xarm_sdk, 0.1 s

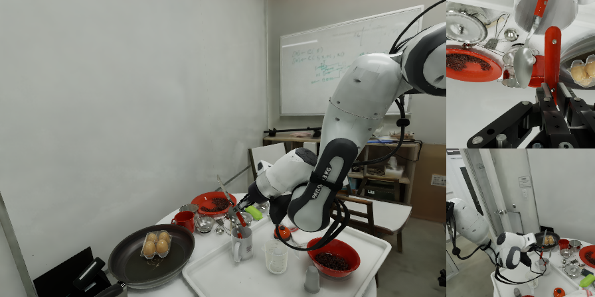R 780 -64 202, 73 -9 -68, 10 99 -3, 13. Camera 422 545 606, 53 -81 -24, -84 -54 -6
arm.set_servo_cartesian([780.2, -64.0, 201.8, -177.3, 47.1, 176.4])
arm.set_gripper_position(125)

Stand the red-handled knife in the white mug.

arm.set_servo_cartesian([787.6, -69.9, 197.4, -177.0, 50.0, 178.2])
arm.set_gripper_position(3)
